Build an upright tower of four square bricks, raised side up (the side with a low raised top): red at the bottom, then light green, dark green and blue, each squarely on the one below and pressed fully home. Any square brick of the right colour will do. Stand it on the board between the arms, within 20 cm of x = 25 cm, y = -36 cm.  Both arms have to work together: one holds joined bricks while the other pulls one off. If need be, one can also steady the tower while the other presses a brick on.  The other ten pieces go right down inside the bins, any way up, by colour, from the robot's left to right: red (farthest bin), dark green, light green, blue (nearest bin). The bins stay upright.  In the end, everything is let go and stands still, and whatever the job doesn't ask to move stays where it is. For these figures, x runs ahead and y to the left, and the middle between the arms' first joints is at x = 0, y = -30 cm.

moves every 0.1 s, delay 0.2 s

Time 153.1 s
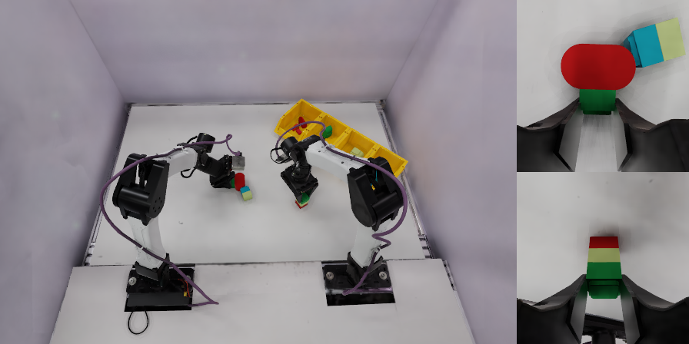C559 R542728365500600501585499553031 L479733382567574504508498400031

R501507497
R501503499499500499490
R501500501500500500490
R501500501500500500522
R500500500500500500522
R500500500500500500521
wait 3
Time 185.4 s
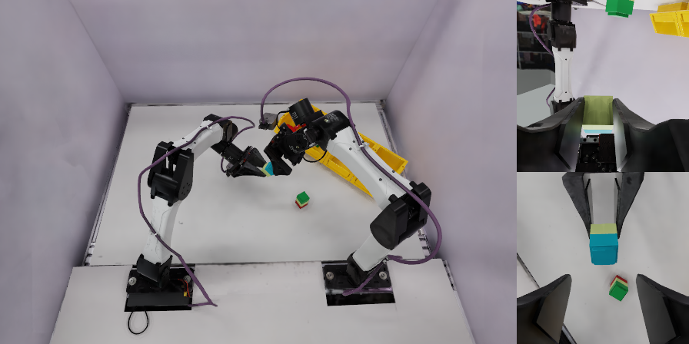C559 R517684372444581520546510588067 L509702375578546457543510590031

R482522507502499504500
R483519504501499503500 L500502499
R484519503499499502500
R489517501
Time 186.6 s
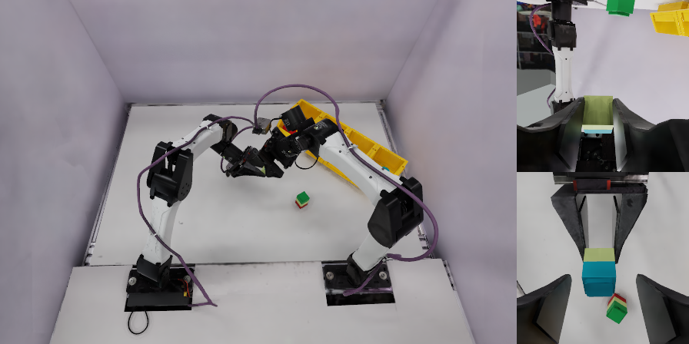C559 R512692375442578521544509589056 L509702374578546457543510590031

R501501501501500500469
R501500501501500500470
R501500501501500500470
R504494500
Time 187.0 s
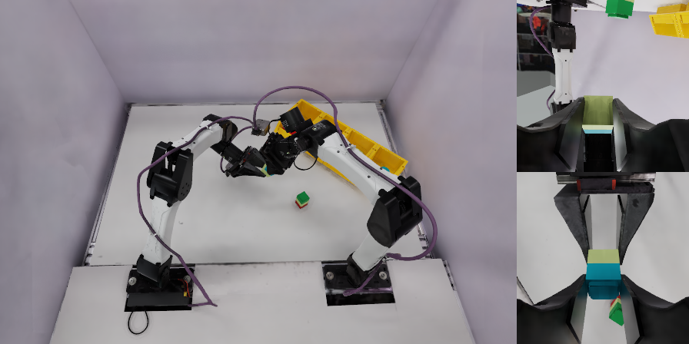C559 R511693374441578520544510589031 L509702375577547458543511590031

R508490498
R512485497
R516479495
R519474493
R522469492
R520471493
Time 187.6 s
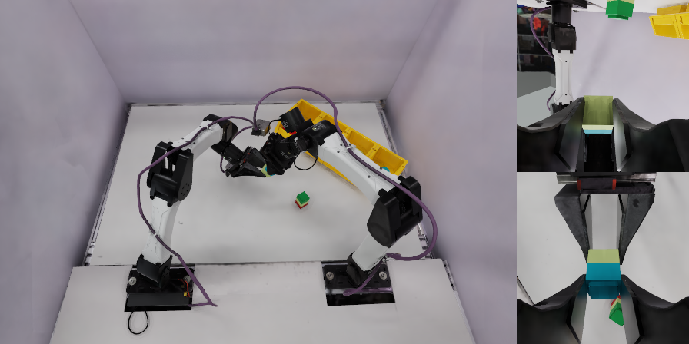C559 R512692374441578518543511589031 L510702374577547457543510590031

R518475494 L497503502
R517479495 L496506503
R513482497 L497506502
R509483499 L498506501
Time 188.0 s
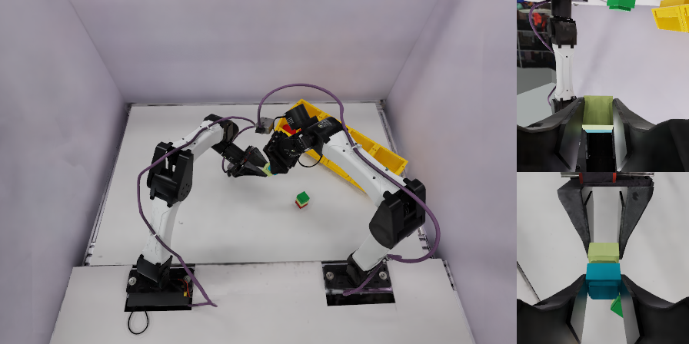C559 R514689373441579517543513589031 L510700374579545457543510590031

R507484500503500500490 L500505499
R504489501 L500504499
R503496501 L501503499
R501502501 L501502499
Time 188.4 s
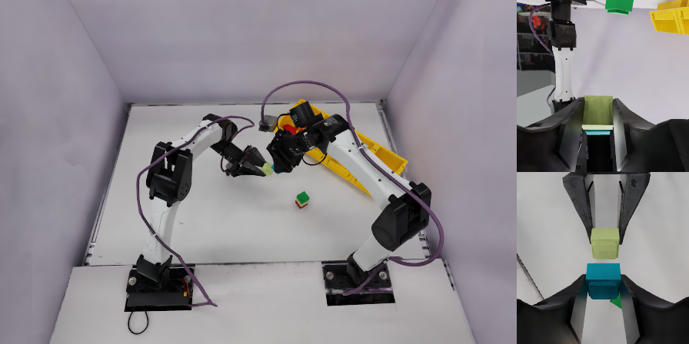C559 R516685372440578519543511590031 L509701375578546458543509590031

R501504501 L501502500
R500503501 L501502500
R499503501 L501502500
R499503501 L501502500
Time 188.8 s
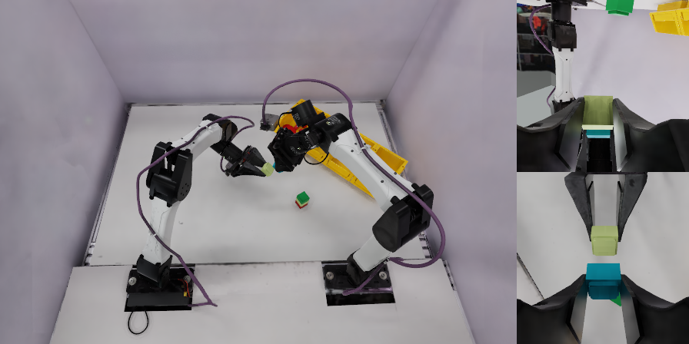C559 R517684372441578519543510590031 L509701374578547458543510590031

R499503501 L501502500
R499503501 L501502500
R499503501 L501502500
R499502501
R499502501
R499502501
R499502501
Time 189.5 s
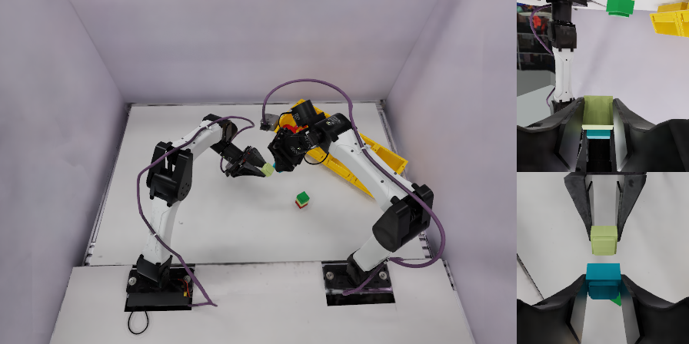C559 R517684372441578519543510590031 L509702374578546457543511590031

R499502501
R513501496496506495490
R528500492492512491490
R539513489486520483490
R545524488482527477490
R544538488480530472490
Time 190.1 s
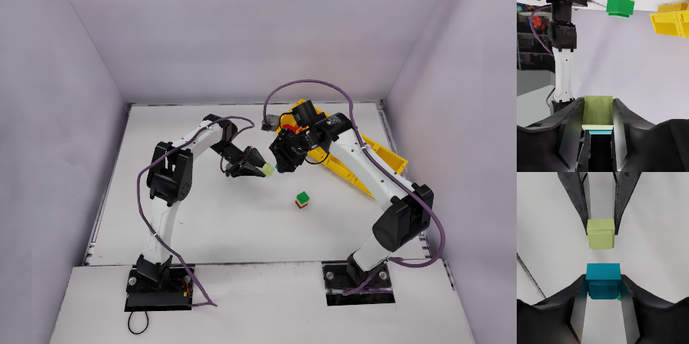C559 R523686371450584520553511584031 L509702374578546457543511590031

R543549489479531469490
R538551490483527471490
R534550488486523474490
R527544488490517480490
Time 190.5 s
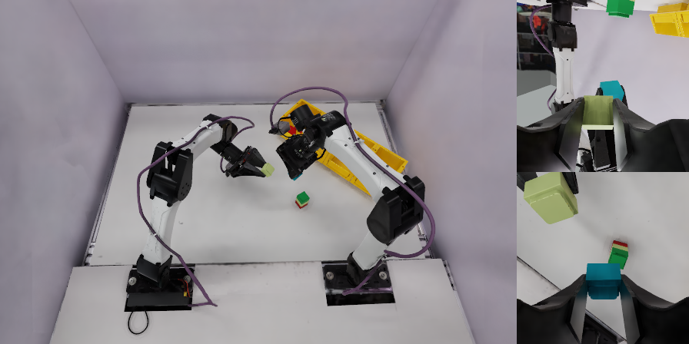C559 R533698371475596515573509568031 L509702374578546457543511590031

R520538490493513485490
R513534492495508490490
R509532494497505493490
R507530493497503494490
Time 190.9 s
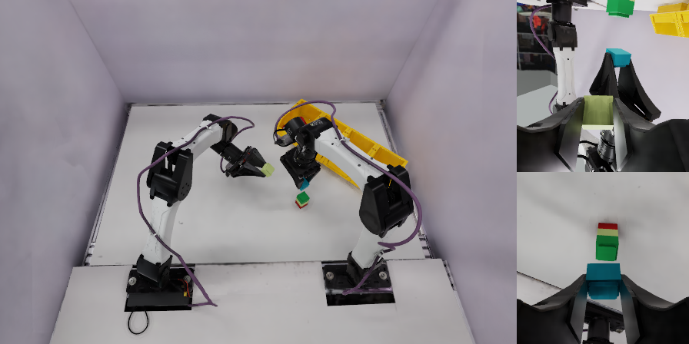C559 R539710368492599508583502556031 L509702374578546457543511590031

R507527491497502495490
R506519492497502496490
R504511493498501496490
R503505495498501497490
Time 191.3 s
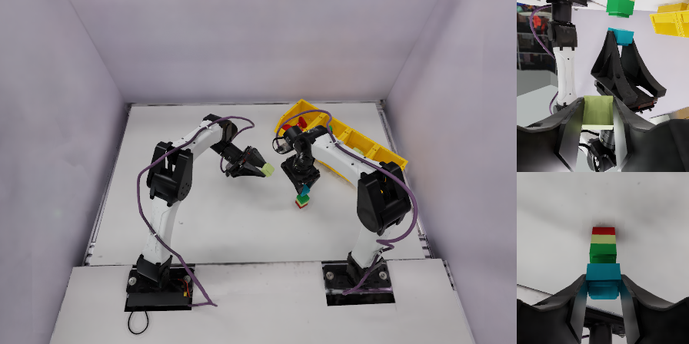C559 R540718367495600506584501555031 L509702374578546457543511590031

R503504494498501497490
R504504493498501497490
R504503493498500497490
R504503493498500497490
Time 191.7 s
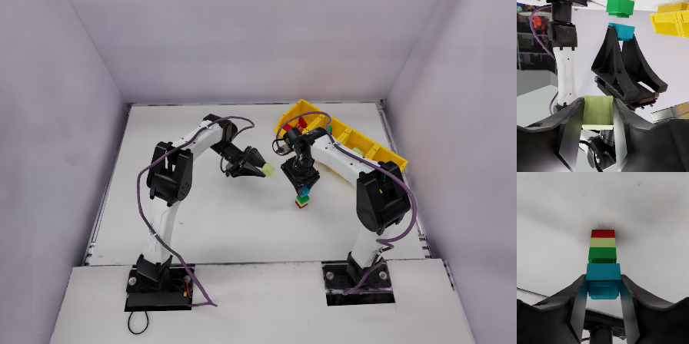C559 R541719367496600507584500554031 L509702374578546457543511590031

R503502494498500498490
R502501495
R502501496
R501500497
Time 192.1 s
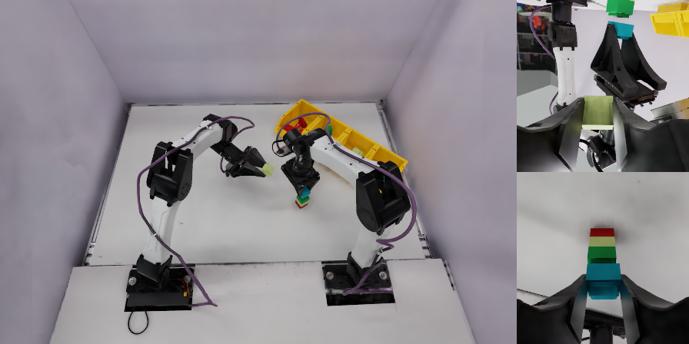C559 R541719367497600506584499554031 L509702374578546457543510590031

R501500498
hold
hold
hold
hold
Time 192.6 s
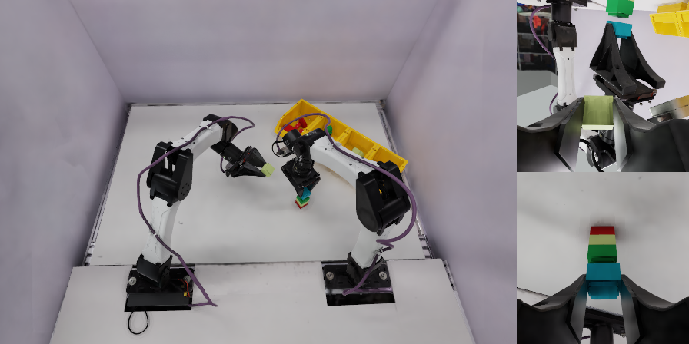C559 R541719366497600505584499554031 L509702374578546457543510590031

hold
R499497500
R499493500500501499490
R499495500
R498497501
R497499504
R497500505
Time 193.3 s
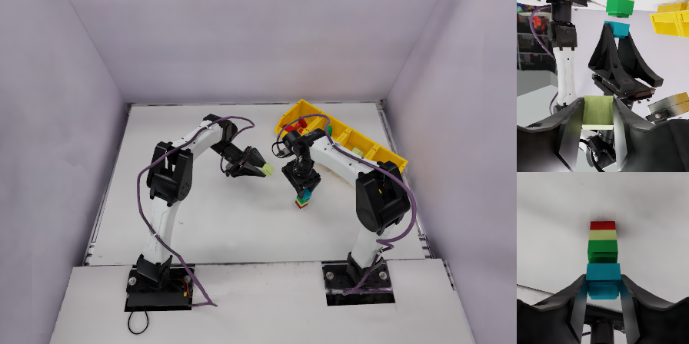C559 R542719365499600503584499554031 L509702374578546457543510590031

R497500505
R497500505
R497499505
R498499504
R498499504
R498499504
R498499504
R498499504
R498499504
R498499503
R498499502
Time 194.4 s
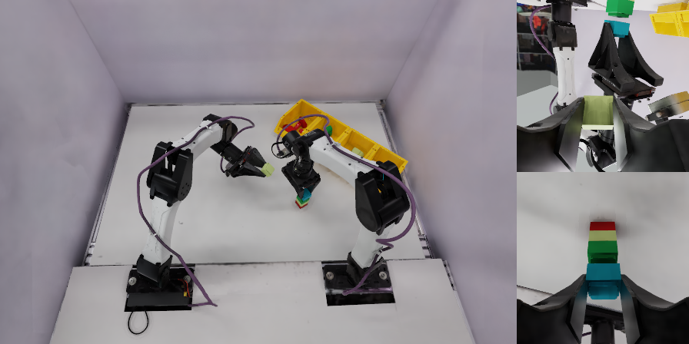C559 R542720365499600504585499553031 L509702374578546457543510590031

R499499502
R499499501
R499499501
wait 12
R501504499498500500490
R501508499497500499490
R501510498496500498490
R501511498496500498490
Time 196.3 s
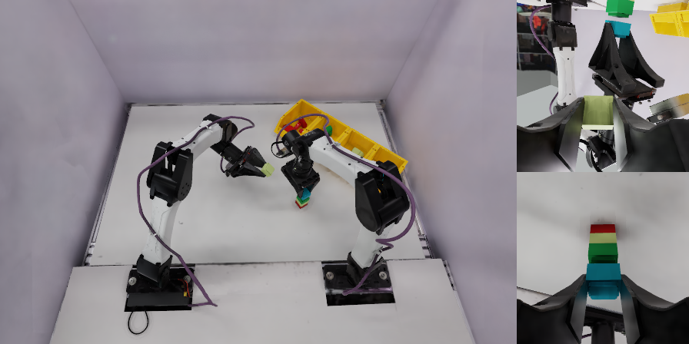C559 R541721365500600503585499553031 L509702374578546457543510590031

R501510498497500498490
R502510498496500498490
R502510498497500498490
R502509498497500499490
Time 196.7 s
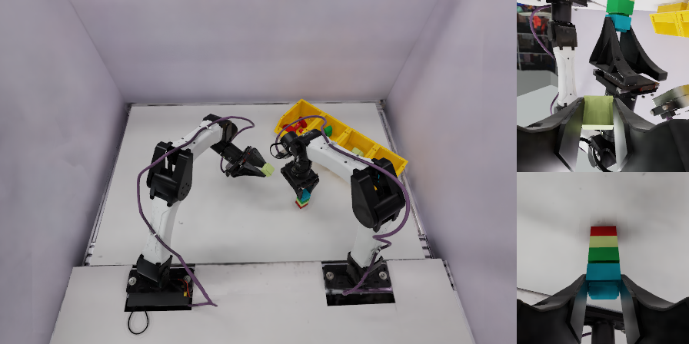C559 R541722365501600501585499553031 L509702374578546457543510590031

R502507497
R502507497
R502507497
R502507497
R502507497
R502506497
R502506497
R502506497
R502506497
R502506497
R502506497
R501503499499500500490
R500500500500500500490
R500500500500500500522
R500500500500500500522
R500500500500500500521
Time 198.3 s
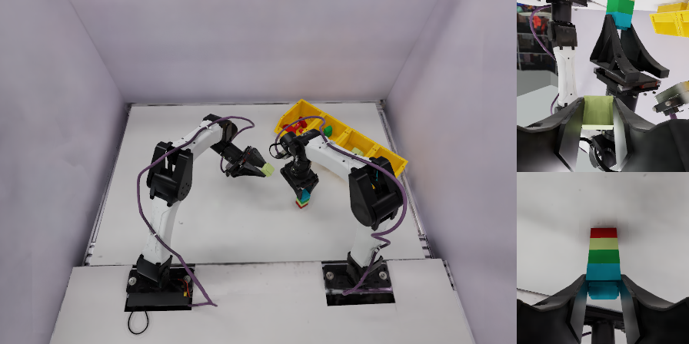C559 R541723365502600500585499553031 L509702374578546457543510590031

R501497499
R501495499
R501495498
R501495499
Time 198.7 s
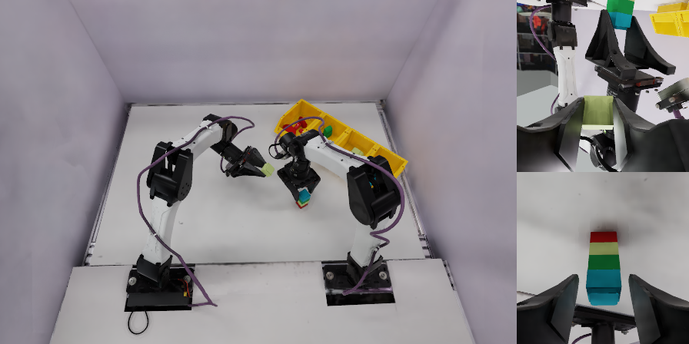C559 R541724366502600500585499553052 L509702374578546457543510590031

R498477494497505503500
R496459489493510506500
R495447501491523514516
R495442514491535521516
R499448520488545526511
R498455519484548529500
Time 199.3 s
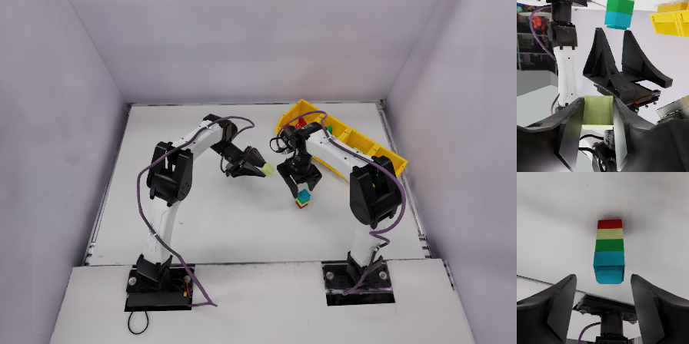C559 R540714368493600496591508540067 L509702374578546457543510590031

R483455513480545533500
R469452511477543536500
R451447510478534537500
R439445509478527537500
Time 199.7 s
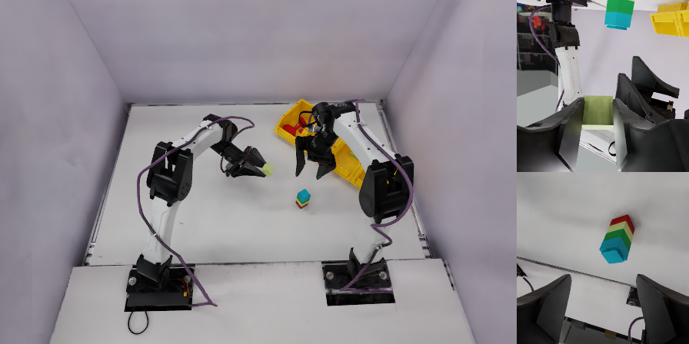C559 R542701375465593496593535492067 L509702374578546457543510590031

R439458504482518531500
R443471500484511525500
R454488494487505517500
R464500494490502511500
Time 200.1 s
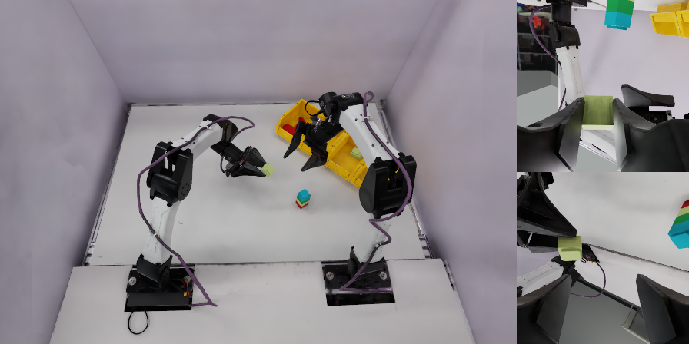C559 R525689376439579492575555464067 L509702374578546457543510590031

R477504496493501508500
R486504498495501506500
R491501501497501505500
R493499501498500505500
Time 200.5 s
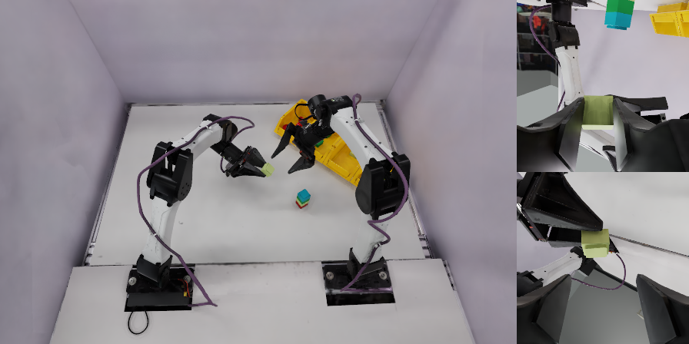C559 R520690375435576489572556460067 L509702374578546457543510590031

R493499500498500505500
R493499499498499505500
R495500499498499504500
R496500500498499502500
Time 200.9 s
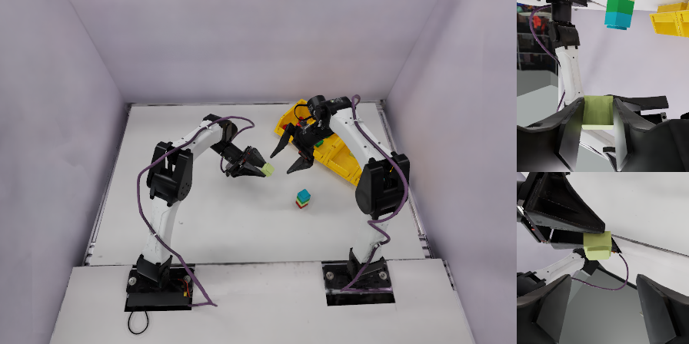C559 R519690375434574489571557459067 L509702374578546457543510590031

R497501500
hold
R499498500
R500496500
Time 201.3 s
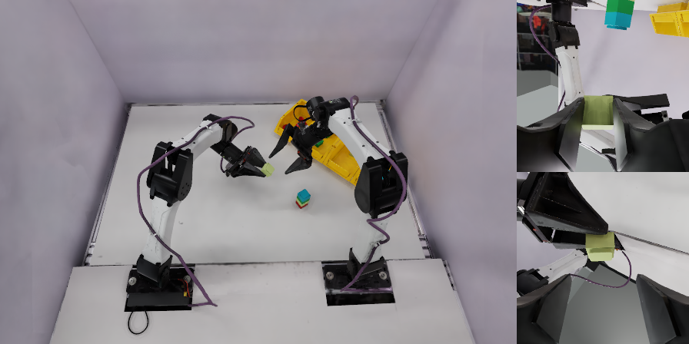C559 R518691375432573487570558458067 L509702374578546457543510590031

R501496500
R501496500
R501496501
R501497501
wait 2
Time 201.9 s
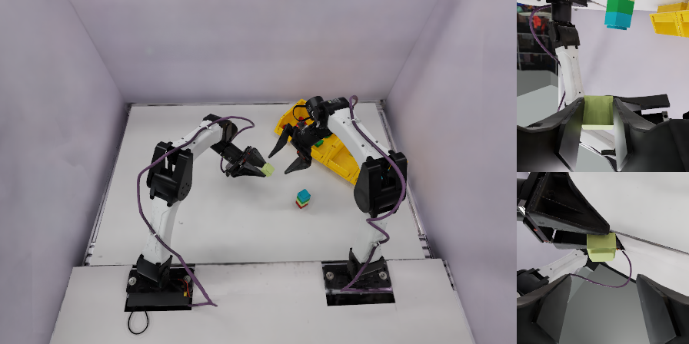C559 R518690375432572488570558459067 L509702374578546457543510590031

hold
R493507502502500501500
R484514503504500503500
R481518501503500503500
R480521499502500502500
R484515499
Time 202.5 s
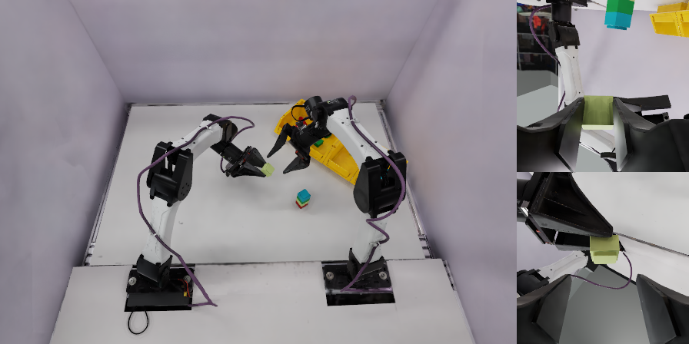C559 R515693375432572487570559460067 L509702374578546457543510590031

R487514499501501501500
R492510499
R496506499
R498504500
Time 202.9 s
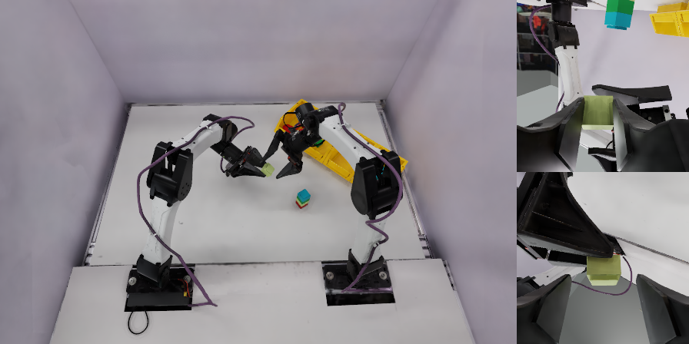C559 R511696374432572487570559460067 L509702374578546457543510590031

R500504500
R500504499
R500504499
R500503499501500500460
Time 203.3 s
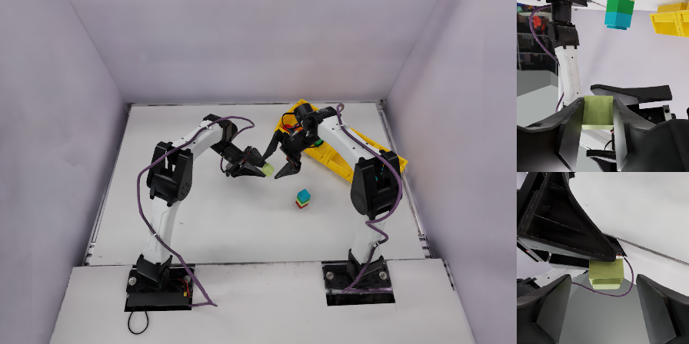C559 R510697374431572488569560460067 L509702374578546457543510590031

R500501500501500500460
R500499500502500501460
R501499499501500500469
R501499499501500500470
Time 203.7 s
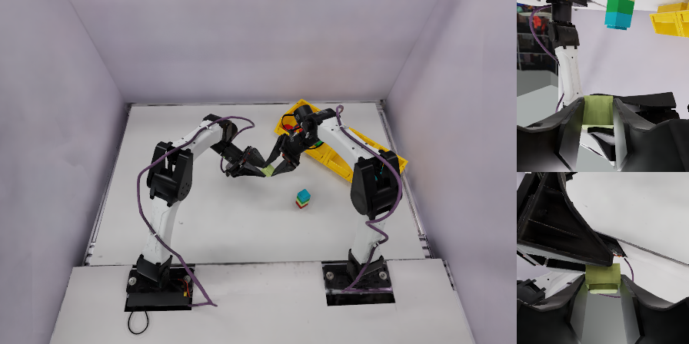C559 R510698374431571488569560459031 L509702374578547457543510590031

R501498500501500500470
R501498500
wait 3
L500499500500500499522
L500499500500500499522
L500499500500500500521
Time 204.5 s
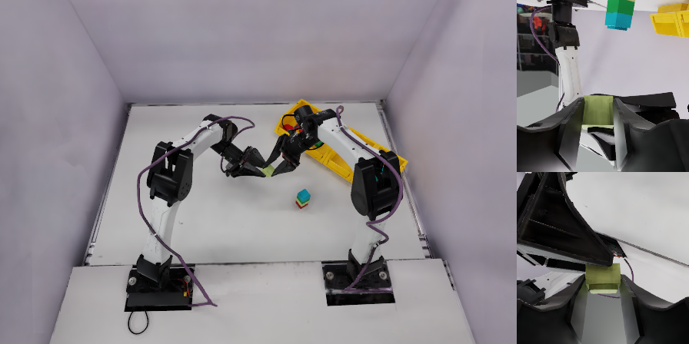C559 R510698374431571488569560459031 L509702374577547457543510590031

hold
R500502500
R500503500
R500503500
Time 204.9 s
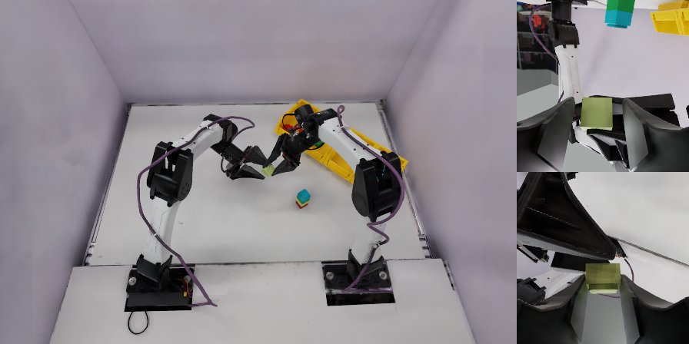C559 R510697374431571489569561460031 L509701374578546457543510590052

R516494496504495498490 L487495505
R531485492508491496490 L475489510
R550487503519486493490 L461489523499496501500
R564487518530483491490 L450496532498491502500
R574498532538479488490 L452505529496490503500
R579510538541475483490 L459509522496491503500
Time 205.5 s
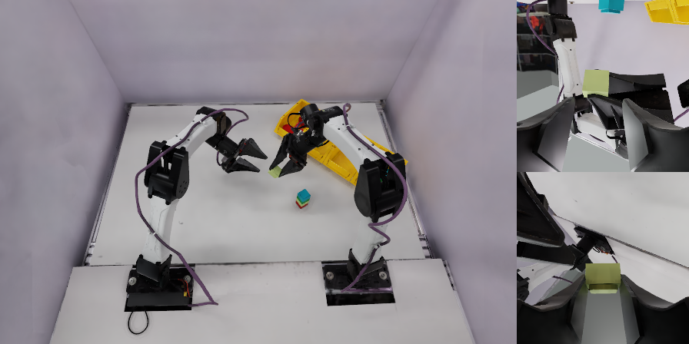C559 R523694376435576493575562479031 L499695383582545465537506593052

R582518541540472479490 L472509513497494503500
R583521544539470476490 L479509509497496503500
R584521547536468473490 L488509504497499503500
R584523549534468470490 L492509501497500503500
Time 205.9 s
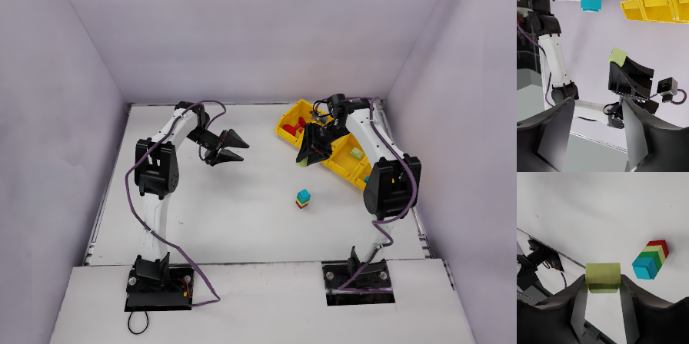C559 R543698386446584509584553513031 L491695389584545471529507595052

R584525553530468468490 L494510500497500503500
R584527555527468466490 L495510498497501503500
R579530555523472468490 L495510498497501503500
R573532554520476471490 L495510498497501503500
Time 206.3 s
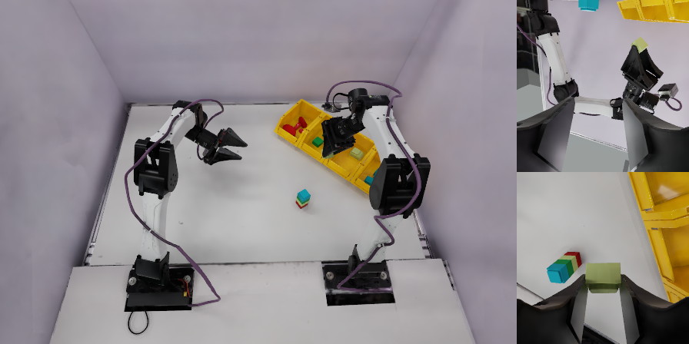C559 R567703398465591522585521549031 L490695390585545471529507596052

R555539543514483478490 L495510499498500503500
R540547532509488483490 L496507499
R524555517503493490490 L498504499
R515559508500496494490 L499503498
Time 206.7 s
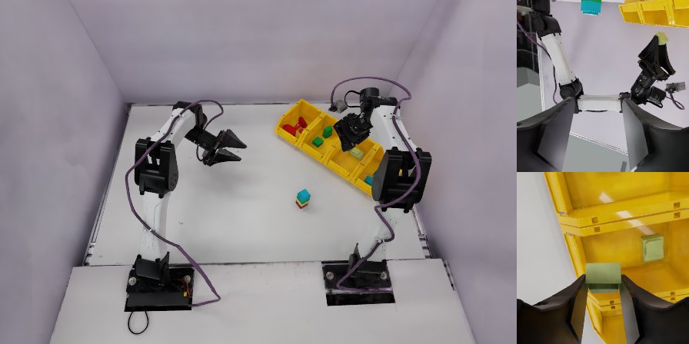C559 R584711409480593532575494566031 L489697389584546470529509595052

R510552504499498496490 L500502498
R508543503498500497490
R508528505
R507518506
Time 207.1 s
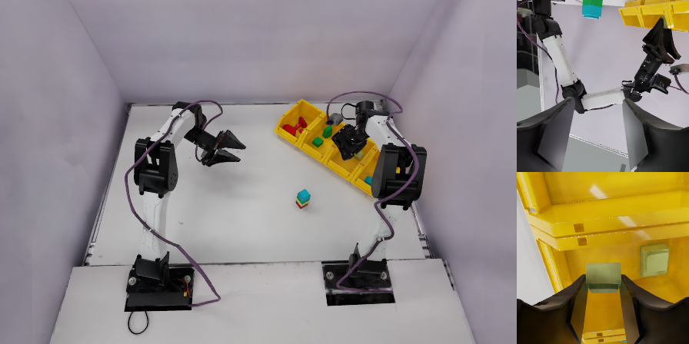C559 R585726408482594529571492570031 L488698389583546470529511595052

R507514504500501499514 L501497501
R506513502499501499512 L501497501
R506513501498501499511 L501497501
R505512501 L501497500
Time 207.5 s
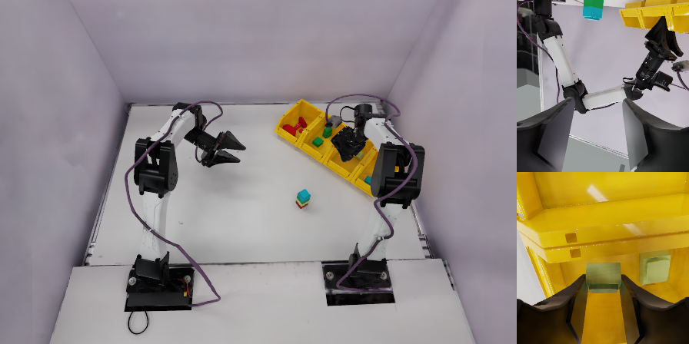C559 R586728409483594530571491570041 L488699389583546470529510595052

R504509500 L501497500
R503503500 L500497500
R501485493497501500500 L500496500
R499470486494500501500 L500496499
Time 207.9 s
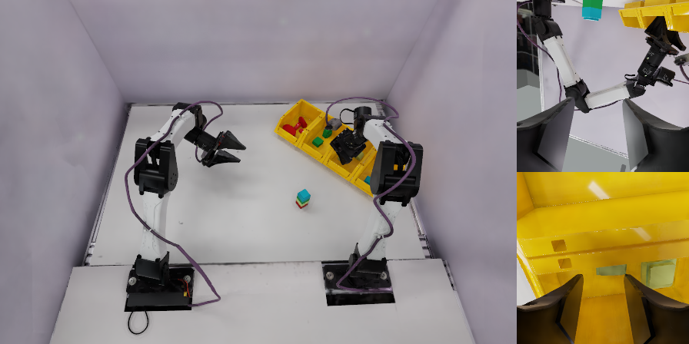C559 R587731409484595528572492569042 L488699389583546470529510595052

R498451489495500501500 L500497499
R499434496499500501500 L500497500
R499433500502500500500 L500497500
R499437498502500500500 L500497500
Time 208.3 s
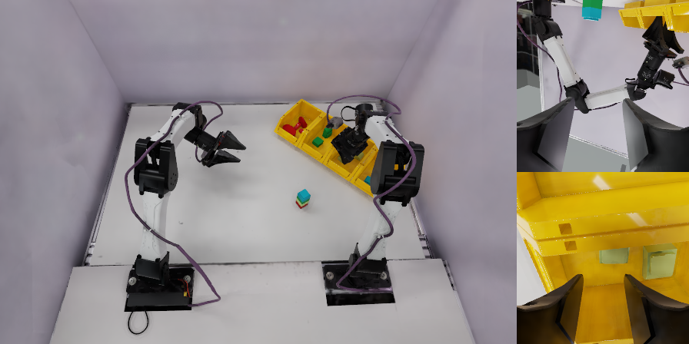C559 R587724408483595525572494569042 L488699389583546470529510595052

R498447496502500500500 L500497500
R498454496503500500500 L500497500
R498467495 L500498500
R498475494
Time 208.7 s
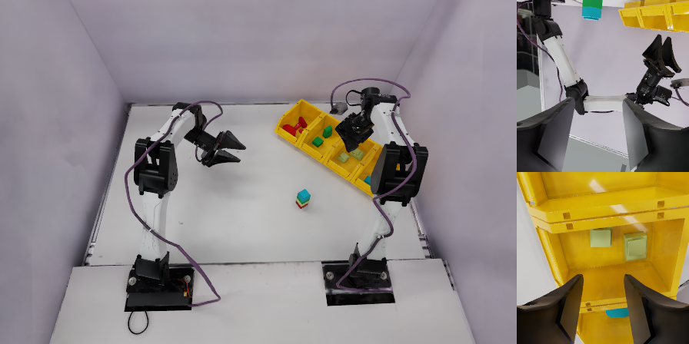C559 R587711411484595528572492569042 L488698389583547470529509595052

R498479495
R498479497
R498479498503500500500
R498479499504500500500
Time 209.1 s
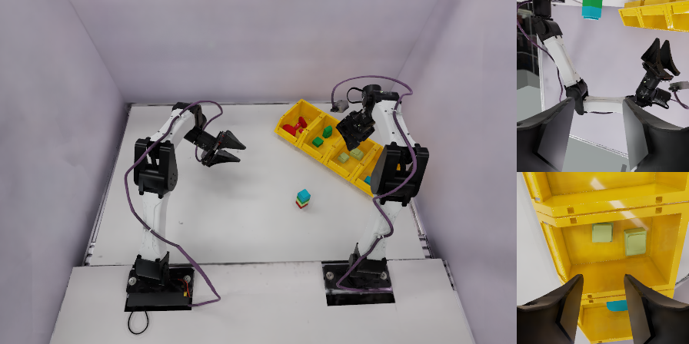C559 R587710410484595526572494569042 L488698389583547470529509595052

R499480499504500500500
R499485499
R499491499
R499498500
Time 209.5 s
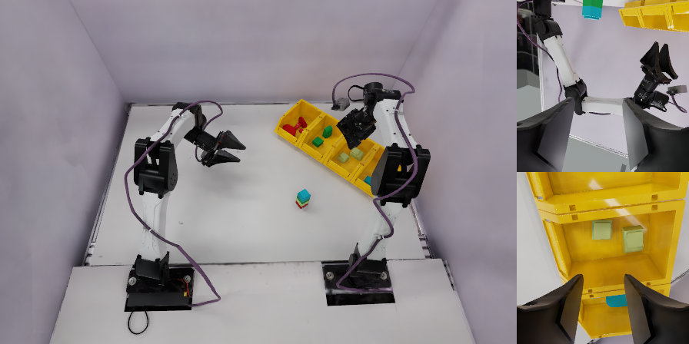C559 R587704410484594529572491569042 L488698389583546470529510595052

R499504500
R499504500
R499504500
R499504500
R499504500
R499504500
R499504500
R500504500
R500504500
R500504500
R499504500
R499504500
R500504500
R500503500
R500503500
R499503500
R500503500
R500502500
hold
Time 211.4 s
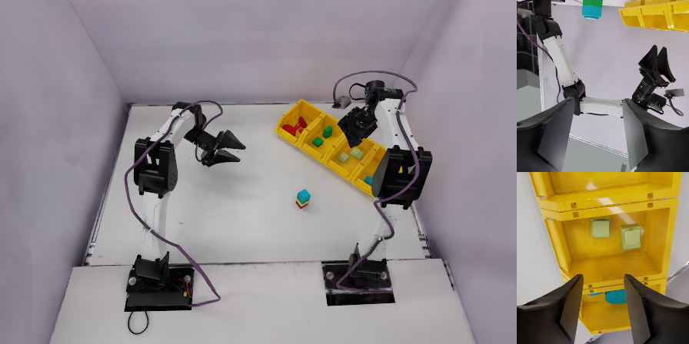C559 R587704409484594530572491569042 L488698389583547470529510595052

done
